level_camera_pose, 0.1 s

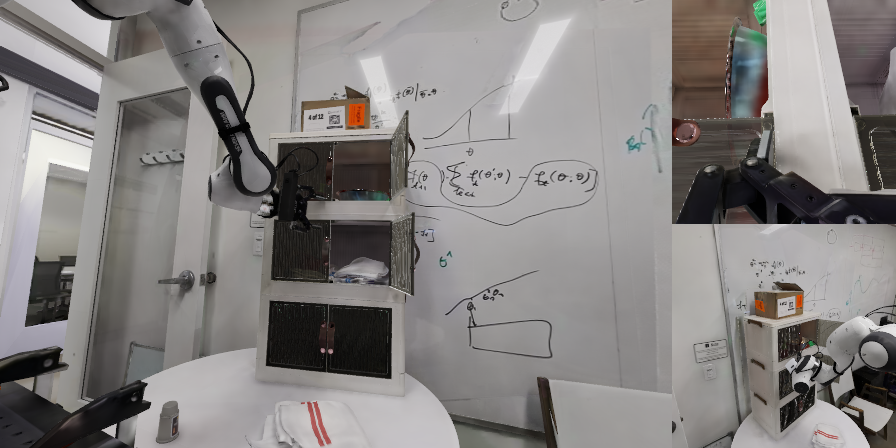R -47 -126 883, 83 7 56, -7 100 -2, 87. Camera 415, 0 -10 99, 100 -3 0
R488469471583507556493600498087

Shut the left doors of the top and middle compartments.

R487468468583506556494600499087
